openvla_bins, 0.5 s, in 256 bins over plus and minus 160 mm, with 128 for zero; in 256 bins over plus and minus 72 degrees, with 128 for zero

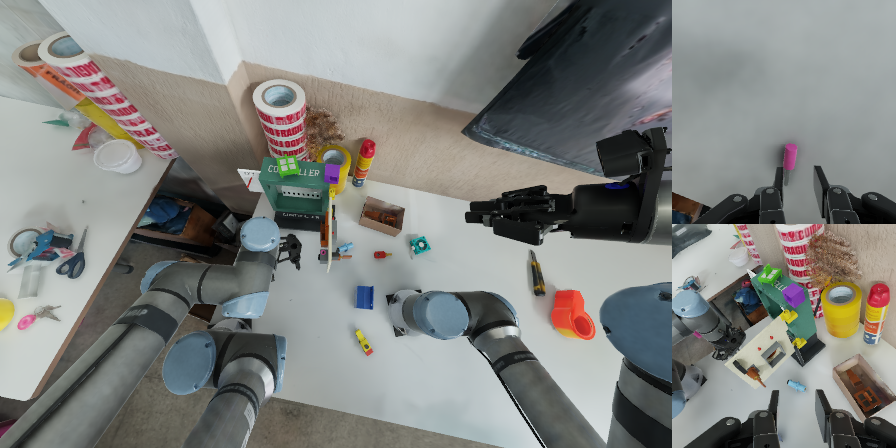R 254 -22 365, -69 -4 73, 63 -54 56, 33. L -233 142 678, -26 40 88, 29 90 -32, 29. Camera 762, 7 -38 -92

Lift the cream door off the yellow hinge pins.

128 128 128 128 128 128 99 131 127 123 131 131 122 85
